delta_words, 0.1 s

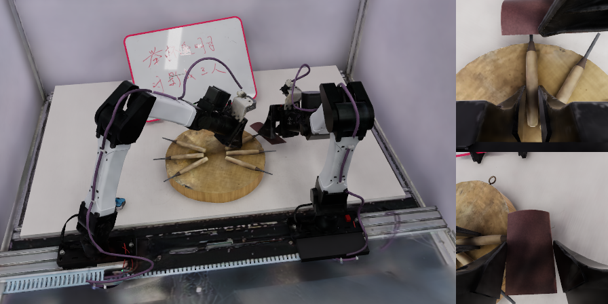R 130 970 1117, -64 41 65, 77 35 53, 66. L 31 977 1069, 63 65 43, 57 -1 -82, 15. Camera 1041, 0 69 72, 100 0 0

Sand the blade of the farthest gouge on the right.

R left 25 up 14 away 47 tipaway 6 cw 1 tipleft 3 close 20 L left 12 down 25 near 12 tipnear 4 tipleft 4 close 15
